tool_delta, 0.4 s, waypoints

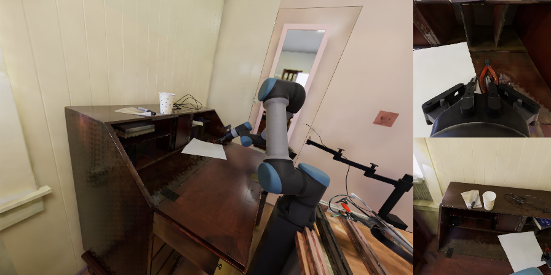R 163 401 1132, -67 67 32, 43 0 90, 24. Camera 422, 6 32 95, 98 -17 0

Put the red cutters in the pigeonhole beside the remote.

R505499498500500500476
